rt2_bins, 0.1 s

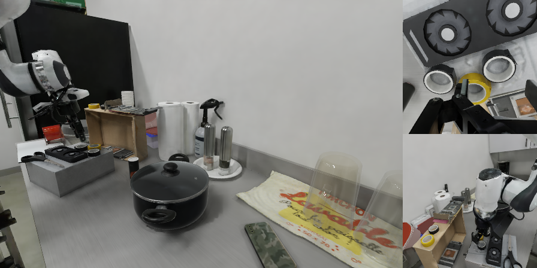R 473 309 153, 19 -3 -98, 3 100 -2, 67. Camera 270 -605 441, 68 67 -30, 71 -70 3

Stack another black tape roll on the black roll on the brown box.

0 128 128 124 128 128 128 51
